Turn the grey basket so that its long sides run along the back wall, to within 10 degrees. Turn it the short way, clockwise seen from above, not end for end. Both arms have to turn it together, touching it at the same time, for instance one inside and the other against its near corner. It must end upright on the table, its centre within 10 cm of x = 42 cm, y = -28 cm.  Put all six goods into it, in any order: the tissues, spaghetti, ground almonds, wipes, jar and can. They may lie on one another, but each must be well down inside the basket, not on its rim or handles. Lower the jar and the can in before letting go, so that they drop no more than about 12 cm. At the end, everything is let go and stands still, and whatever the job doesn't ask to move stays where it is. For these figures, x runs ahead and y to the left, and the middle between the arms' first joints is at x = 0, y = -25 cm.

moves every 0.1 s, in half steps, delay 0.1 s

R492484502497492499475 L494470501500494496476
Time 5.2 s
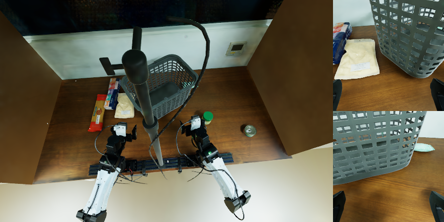C562 R531718349471529591596505529106 L438716339513530595599497487105

R482468504495486498475 L486442502500488491476
R485416525491480495488 L477380507496476482488
R487352546496476495500 L469324509495466476500
R500310573499476494500 L468308516488458470500
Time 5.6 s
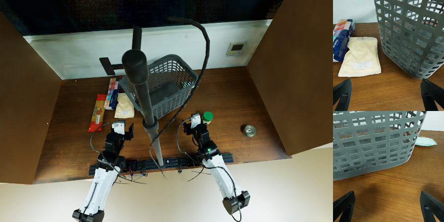C562 R533715351471538588595505529081 L436709339510536593599494492081

R505302589497474490500 L468316520483452468500
R516320597494474487500 L483340537476450469500
R520334601493474486500 L497356555474448470500
R519360608490474485500 L523388575474448473500
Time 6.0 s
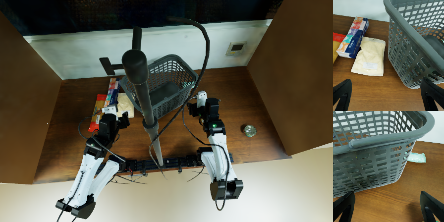C562 R538688366470549582594504533081 L435683343497554584598485514081

R519378617490474485500 L544412590475448476500
R512408630491476482500 L557456595475448485500
R509432638490478480500 L563488594472448493500
R500460642492478479500 L548512568475454503500
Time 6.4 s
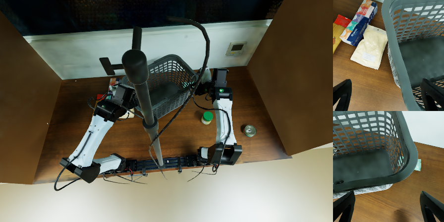C562 R542675387466564569591504541081 L444676357482575563592489538081

R494482648493478481500 L535520550481462507500
R487514638489480483500 L513508523490474507500
R480532628489480483500 L500492509500482504500
R477536591491484486500 L495480504507488501500
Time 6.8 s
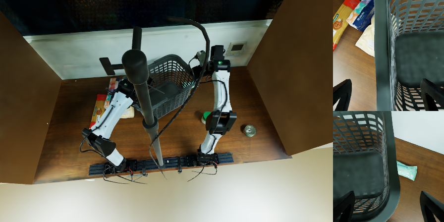C562 R542676410466574557588503548081 L450683363469584544585504553081

R479532561493486490500 L496478506510492502500
R484510528497490493500 L497480508510496502500
R487494515502492495500 L497482508508498503500
R491488509507494497500 L497484508508498503500
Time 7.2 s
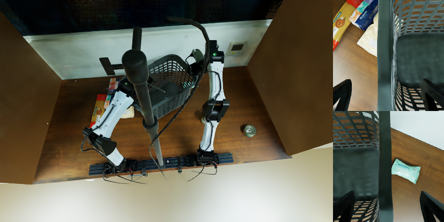C562 R540683418466581548585505552081 L450683363468584543583504555081

R491488509507496497500 L497484508508498503500
R491492509505496497500 L498486505505498502500
R490492507505496497500 L497490504
R490492507506496499500 L498496501
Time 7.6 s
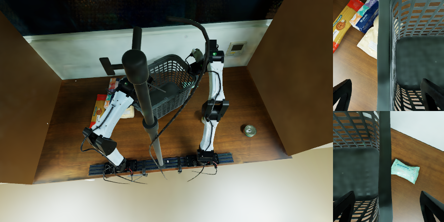C562 R540683418466581548585504553081 L450681364467583545583503556081

R492494506504496500500
R496494506
R499496503
hold
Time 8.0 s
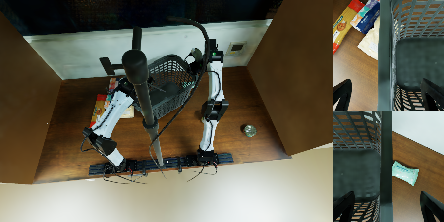C562 R539682419466580550584502554081 L450681364466582545583503556081

R498504501
R498504501
R498504501
hold
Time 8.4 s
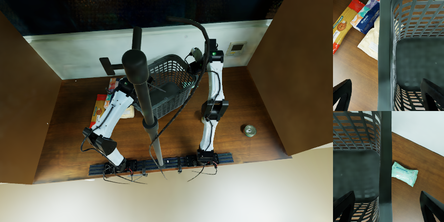C562 R539682420466580550584501554081 L450681364466582545583503556081

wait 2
R494518496494500501500 L492518497495502503500
R490538494488502499500 L483534493489504505500
R478562510488502499500 L473562504487504506500
R469580528491502500500 L464576517491504504500
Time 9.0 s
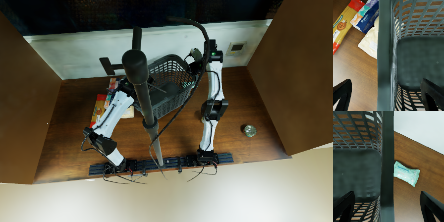C562 R538684420465581548583503555081 L449684364465583544583505556081

R474568537499504498500 L463562525497502499500
R482560536499506498500 L469540524503502496500
R493544523499506498500 L481516516505502496500
R500530513497506499500 L485504505505502496500
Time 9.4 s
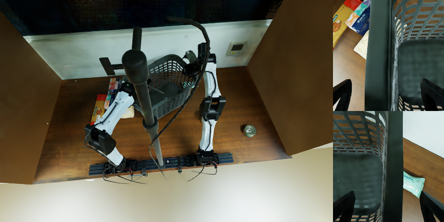C562 R533692426464579550582502557081 L446694371464582544582505557081

R504522505496506497500 L489500496
R506520504496506497500 L489500492
R506520504496506497500 L489498490
R505520502495506498500 L489498490
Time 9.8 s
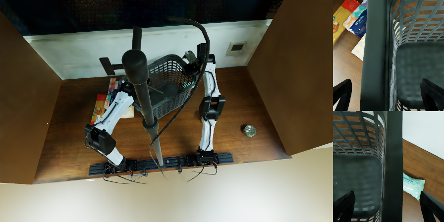C562 R532693426464579550582501557081 L446694372465582545582504557081

R505520502495506498500 L489498490
R505520502495506498500 L490498489
R505516502497506499500 L492498493
R503512501 L496500495
R502506499
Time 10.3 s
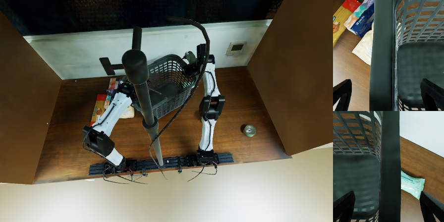C562 R533695427466580550583502555081 L444694371466582546583502556081

hold
hold
R500500496
R498500496
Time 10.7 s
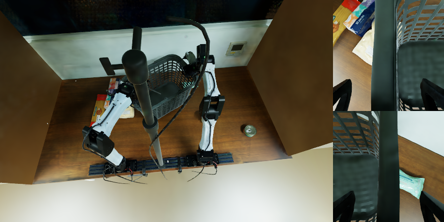C562 R533695427466580550584502554081 L444694371467583545583503556081

R498498496
R498500496
R498498496
R498498496
R498498496
R498498496498498501460 L500498500500500500460
